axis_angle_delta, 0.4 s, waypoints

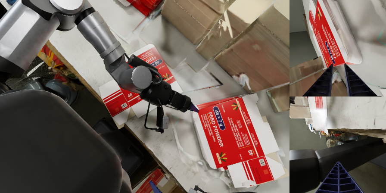R 49 -238 65, 14 87 -47, -8 -47 -88, 0. L 354 -177 84, 27 -82 -51, -12 50 -86, 27. Camera 193 -70 739, 11 10 -99, 68 -74 0

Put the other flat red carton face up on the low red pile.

right position: 0.0 0.0 0.0
left position: -1.4 3.7 3.3; rotation: -0.96 -0.29 0.01 7.7; gripper: 2.8
